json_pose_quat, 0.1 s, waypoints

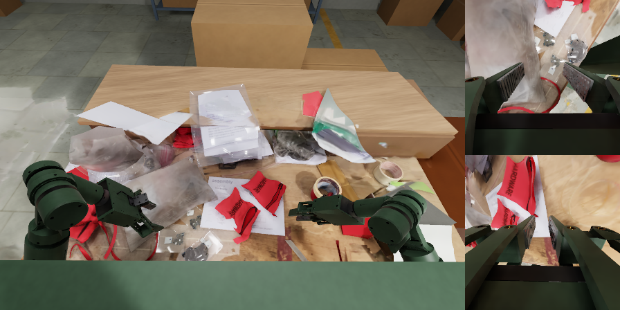R 386 -218 83, 26 40 -88, -27 -84 -47, 24. L 353 231 143, 14 -26 -96, -88 -47 0, 68. Base. Head 0 54. Camera 115 0 801, 58 0 -81, 0 -100 1
{"right": {"position": [0.386, -0.218, 0.083], "rotation": [0.229, -0.954, 0.165, -0.098], "gripper": 0.024}, "left": {"position": [0.353, 0.231, 0.143], "rotation": [0.075, 0.848, -0.509, 0.128], "gripper": 0.068}, "base": [0.000, 0.000, 0.000], "head": [0.000, 0.949]}

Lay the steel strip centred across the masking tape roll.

{"right": {"position": [0.362, -0.219, 0.080], "rotation": [0.172, -0.981, 0.045, -0.072], "gripper": 0.025}, "left": {"position": [0.353, 0.231, 0.142], "rotation": [0.080, 0.846, -0.511, 0.130], "gripper": 0.070}, "base": [0.000, 0.000, 0.001], "head": [0.000, 0.944]}
